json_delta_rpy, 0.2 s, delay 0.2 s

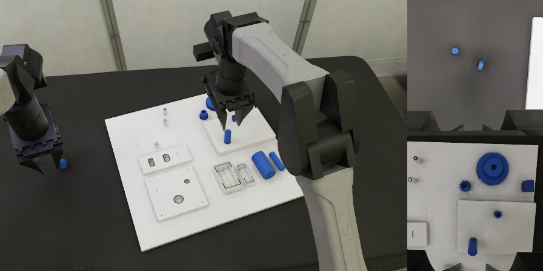R 448 -157 91, 24 5 -97, 21 -98 0, 34. L 370 226 117, 27 9 -96, 25 -97 -2, 26. Camera -121 -5 711, 66 -10 -75, -16 -99 -1

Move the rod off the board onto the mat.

{"right": {"grip": 0.47}, "left": {"position": {"x": 0.7, "y": -0.3, "z": 1.3}, "rotation": {"roll": 0.0, "pitch": -0.4, "yaw": 0.2}, "grip": 0.35}}
